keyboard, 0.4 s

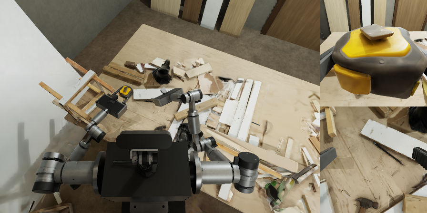R 1 1036 662, -41 75 52, 83 8 55, 92. L -199 988 660, 52 18 84, 85 -2 -52, 76. Camera 1314, 1 87 49, 100 -1 0

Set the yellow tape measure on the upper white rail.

R> d53 f72 w54 i2 e11 j7 L> a97 r32 w13 q12 l2 x40
